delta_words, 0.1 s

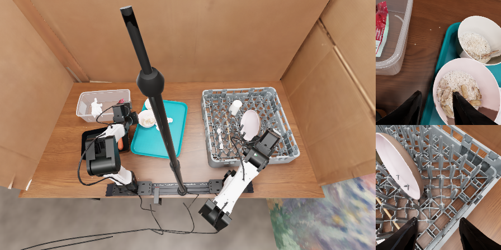R 367 781 325, 47 71 52, 75 -1 -66, 39. L -308 907 553, 7 70 71, 97 -20 10, 33. Camera 1018, 1 88 48, 100 -1 0

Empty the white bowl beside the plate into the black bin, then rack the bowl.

R left 1 up 3 away 2 tipaway 1 open 1 L right 0 tipaway 0 close 1
